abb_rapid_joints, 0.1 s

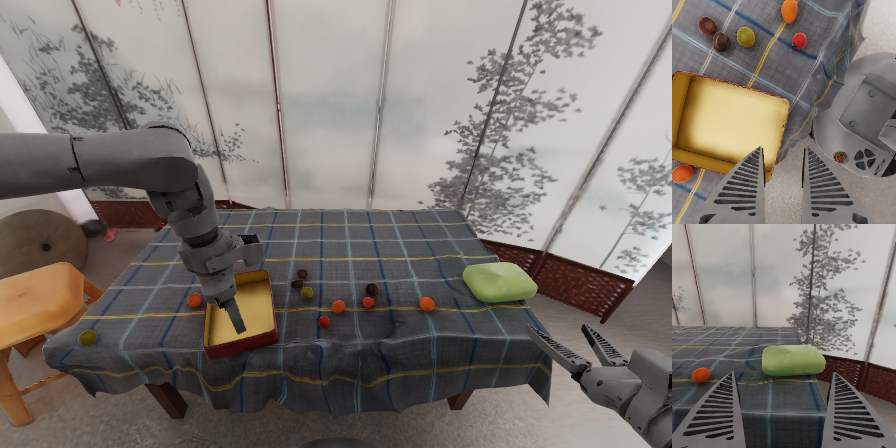R joints -94 -7 39 -113 23 -3 32, 405 -497 133, 97 0 -26, 0 -100 0, 119. L joints -44 61 101 -118 -69 79 -19, 437 234 140, 3 -5 -100, -87 -50 0, 53. Base. Camera 48 23 675, 82 -2 -57, -2 -100 2
T_ROB_R: MoveAbsJ [-94.2,-7.5,39.4,-112.6,23.4,-2.6,31.9], vmax, fine, tool0;
T_ROB_R: g_MoveTo 118.9;
T_ROB_L: MoveAbsJ [-43.6,61.3,100.6,-117.8,-69.0,78.8,-18.9], vmax, fine, tool0;
T_ROB_L: g_MoveTo 52.6;
Set_base [0.0,0.0,0.0];

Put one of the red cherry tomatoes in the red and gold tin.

T_ROB_L: g_MoveTo 53.0;
Set_base [9.4,-3.3,0.0];
